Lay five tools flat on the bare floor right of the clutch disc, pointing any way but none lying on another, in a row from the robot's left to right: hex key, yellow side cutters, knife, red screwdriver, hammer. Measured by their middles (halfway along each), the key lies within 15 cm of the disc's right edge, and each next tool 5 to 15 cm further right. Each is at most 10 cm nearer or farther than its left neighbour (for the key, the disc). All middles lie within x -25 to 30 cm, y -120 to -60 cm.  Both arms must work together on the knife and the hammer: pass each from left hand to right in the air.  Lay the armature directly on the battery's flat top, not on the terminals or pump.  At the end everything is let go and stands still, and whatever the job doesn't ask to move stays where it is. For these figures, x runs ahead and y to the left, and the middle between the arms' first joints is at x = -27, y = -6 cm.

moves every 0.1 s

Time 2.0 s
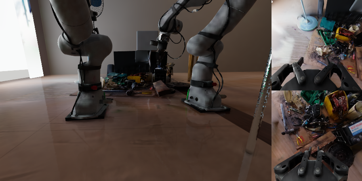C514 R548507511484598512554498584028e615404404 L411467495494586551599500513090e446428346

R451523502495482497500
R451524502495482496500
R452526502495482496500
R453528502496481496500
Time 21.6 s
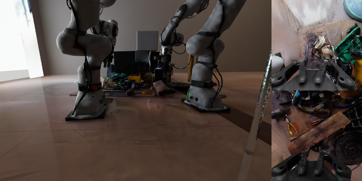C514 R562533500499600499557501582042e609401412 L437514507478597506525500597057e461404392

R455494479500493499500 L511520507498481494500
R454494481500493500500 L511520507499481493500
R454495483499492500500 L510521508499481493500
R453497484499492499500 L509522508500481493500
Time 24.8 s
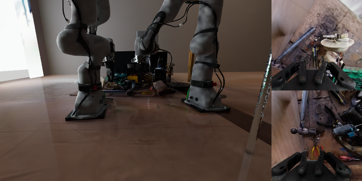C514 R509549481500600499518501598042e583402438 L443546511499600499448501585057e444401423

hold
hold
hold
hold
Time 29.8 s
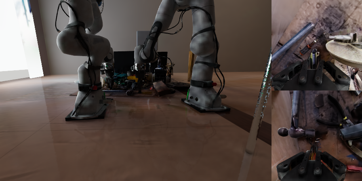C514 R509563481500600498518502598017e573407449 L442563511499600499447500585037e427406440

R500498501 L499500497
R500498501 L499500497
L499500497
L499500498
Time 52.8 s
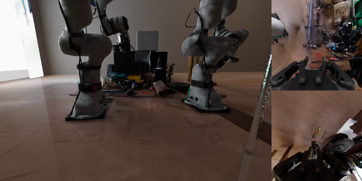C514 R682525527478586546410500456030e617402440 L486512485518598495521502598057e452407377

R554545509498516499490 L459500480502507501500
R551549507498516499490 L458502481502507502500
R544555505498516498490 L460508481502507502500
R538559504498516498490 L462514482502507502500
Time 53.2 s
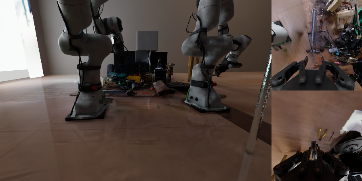C514 R692533529484584551405499470030e620405452 L476515481517598495522501597057e451409371

R532561503499516498490 L464519483502507502500
R525560501498513498490 L471526488503507502500
R521559499497510498490 L477532491503507503500
R518555498497507498490 L482535493503507503500e503497508
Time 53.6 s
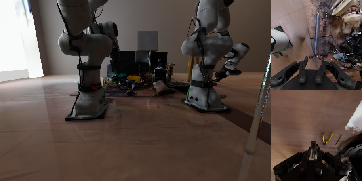C514 R696547531491583555401499484030e624411463 L466524476515599495525501597057e451410369

R516546498497504498490 L492536496502507502500e503492517
R515538497497502498490 L501534498501507501500
R515531496497502498490 L506531501500507500500
R514525497497501498490 L509527503499506499500
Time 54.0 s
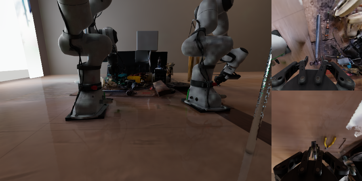C514 R697556531492583555401499487030e627415469 L462536474511599497527500596057e452409372

R513522496497501498490 L511521504499506498500
R512521496497501498490 L513517503499505497500
R511520496497501498490 L513514503499505497500
R510520496497500498490 L513512503499505497500
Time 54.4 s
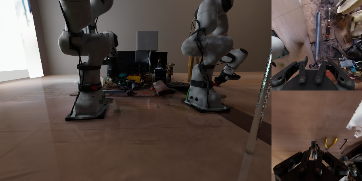C514 R698557531492583555401499488030e628416470 L462541474511599497528500596057e451406379

R510520495497500498490 L513511503499505498500
R511520495497500498490 L513511503499505498500e502493522
R511520495498501498490 L513510502499505498500e503494521
R511521495498501498490 L512507503499504498500
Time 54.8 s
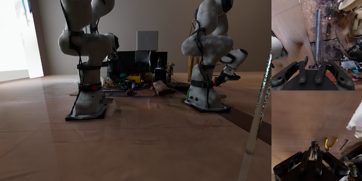C514 R698558531492583555401499488030e628416471 L463544473511599496529501596057e452405382

R510521495497500498490 L510503504500504498500
R510520495497500498490 L509501505500504497500
R510519495497500498490 L509500505500504497500
R510518495497500498490 L509500504500504497500
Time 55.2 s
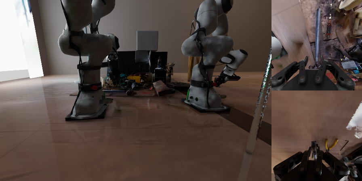C514 R698559531492583555401499488030e629417471 L463545473511599496529500596057e452404383

R510518495497500498490 L509500504500504498500
R510517495497501498490 L508500504499504498500
R509516495497501498490 L508500504499503498500
R507513497 L507499503
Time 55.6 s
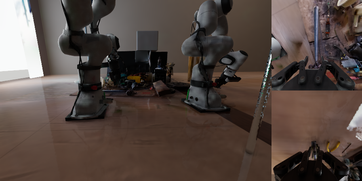C514 R699562530494584553401500488030e630419473 L464545474512599496532500595057e452404385

R504507499 L504499502
R502501500 L501499501
R500498500
R499498499
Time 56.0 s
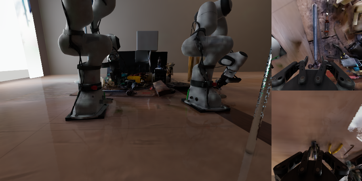C514 R701564530494585552401501488030e630420474 L465545474513599495532500595057e452403386

R498498499
R498498499
R498498499
R498498499
R498498499
R498498499
R498498499
R498498499
R498498499
R498498499
R498498499
R498498499
R498498499
R498498499
R498498500
R498498500
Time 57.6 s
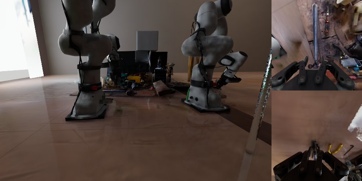C514 R700564530495585552401501489030e630420474 L465545474513599495532500595057e452403386

R499498501
R500498501
R500498501
hold
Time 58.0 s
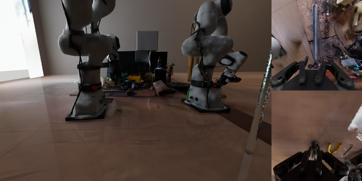C514 R700563530495585552401501489030e630420474 L465545474513599495532500595057e452403386

R500499501500499500514
R499499500500499500512
R501484491500499500512
R502470481500499500507
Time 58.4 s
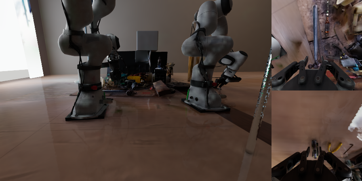C514 R700562530495585553401501489042e630419473 L465545474513599495532500595057e452404385

R501455471499493501500
R498445464497487502500
R488441464497481503500
R481442466496478503500
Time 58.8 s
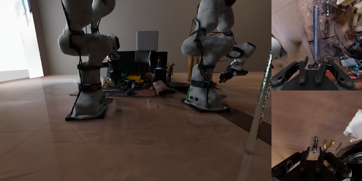C514 R702547520488586549404502474042e627411461 L465545474513599495532500595057e452404385

R471453472495478502500
R464462477495479501500
R457474484494480501500
R452482488494480501500
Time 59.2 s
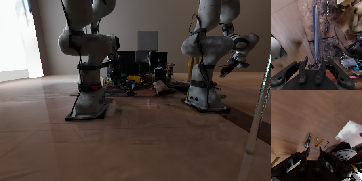C514 R692534514478588542412500452042e621404447 L465545474513599495532500595057e452404385

R451489492494480500500
R451492494494480500500
R452496496493480499500
R452497497493481499500
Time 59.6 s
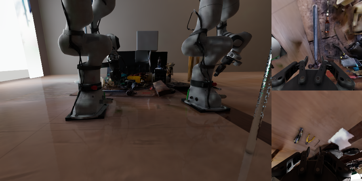C514 R677532513470590533425499434042e617402440 L465545474513599495532500595057e452404385

R453498499494481499500
R453498499494481498500
R454498498494481498500
R455498498494481498500
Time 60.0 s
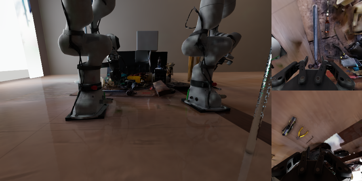C514 R662533514466591522440497420042e614401435 L465545474513599495532500595057e452404385

R455497498494481497500
R455497498494481497500
R455497498494481496500
R456497498494481496500
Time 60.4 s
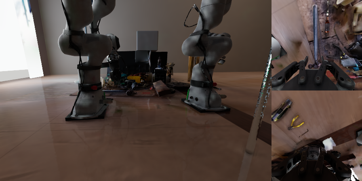C514 R648532515465593512458496409042e612400432 L465545474513599495532500595057e452404385

R457497498495481496500
R457498498495481496500
R457498498495481495500
R458498498495481495500
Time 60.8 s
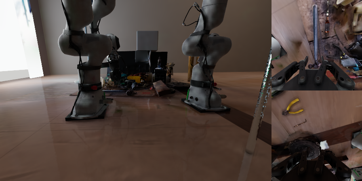C514 R633532516467594502478495403042e609400430 L465545474513599495532500595057e452404385

R458498498495481495500
R458497498495481495500
R459497498495481494500
R459498499496481494500
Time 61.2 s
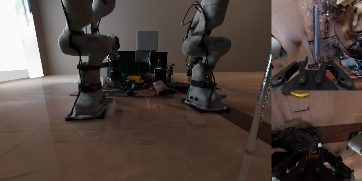C514 R619532516471595493499493400042e607399429 L465545474513599495532500595057e452404385

R459498499496481493500
R460498499497481493500
R460498499497481493500
R460498500497481493500
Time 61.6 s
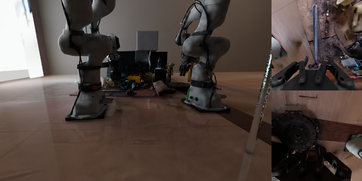C514 R604532517477597487520492402042e605399429 L465545474513599495532500595057e452404385

R461498500497481493500
R461498501497481493500
R461498502498481493500
R461497504498481493500
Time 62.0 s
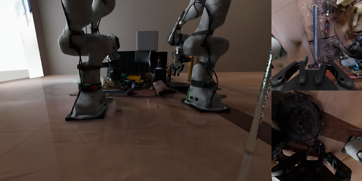C514 R592533516484597484537491408042e603399430 L465545474513599495532500595057e452404385

R461497507498481492500
R460498509498481492500
R460499510498481492500
R459502511498481492500
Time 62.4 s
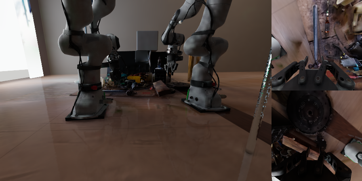C514 R578531516492598483555490417042e601399430 L465545474513599495532500595057e452404385

R459504512498481492500
R458505512498481492500
R457506513498481492500
R456506513498481492500
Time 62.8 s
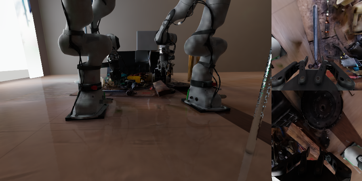C514 R563530517501599485572489432042e597399434 L465545474513599495532500595057e452404385

R456506514498481492500
R455506514499481493500
R455508514499481493500
R454510514500481493500
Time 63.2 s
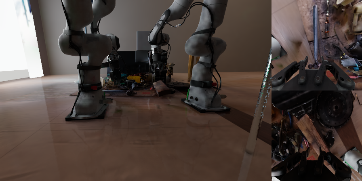C514 R550530518508599488584487448042e593400439 L465545474513599495532500595057e452404385

R455515513500481493500
R457518513500482493500
R468517513500487494500
R475522514500488495500
